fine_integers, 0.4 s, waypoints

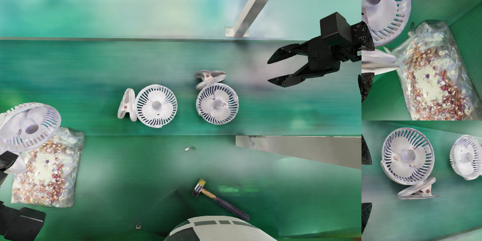R 465 -195 194, -3 55 -84, 100 -4 -6, 51. L 205 503 254, 20 32 -92, -85 53 0, 28. Camera 278 92 782, 7 -3 -100, 0 -100 3
46478,-19463,19415,-19258,-18270,-5116,5104,20509,50290,25424,-13456,24426,2721,2849

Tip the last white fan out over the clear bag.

46504,-19470,19443,-19253,-18273,-5118,5229,20909,50044,25483,-13574,24401,2420,0
